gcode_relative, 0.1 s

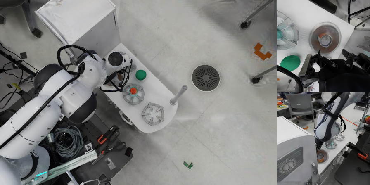R 578 195 55, 1 26 -97, -37 90 24, 88. Camera 391 -257 1376, 15 17 -97, 75 -66 0

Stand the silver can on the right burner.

G91 G1 X-2.8 Y-3.1 Z-1.6 A-1.5 B-0.3 C3.7 S87.9
